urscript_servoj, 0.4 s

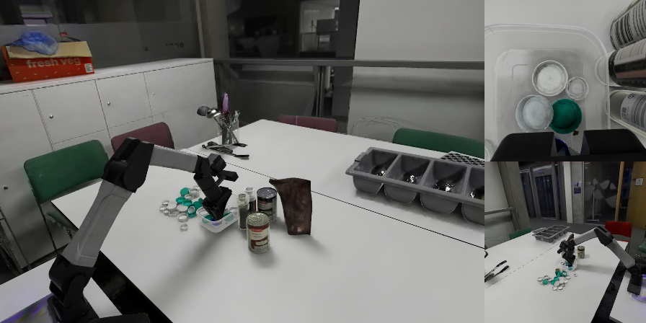R joints 6 136 106 -40 12 3, 495 20 19, 35 -17 -92, -1 -98 17, 2. Camera -49 -652 640, 65 64 -41, 68 -73 -6
servoj([0.1073, 2.3798, 1.8556, -0.6973, 0.2073, 0.0438])
rq_move(247)

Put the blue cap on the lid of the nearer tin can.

servoj([0.1016, 2.2729, 1.9236, -0.8457, 0.2052, 0.0381])
rq_move(255)
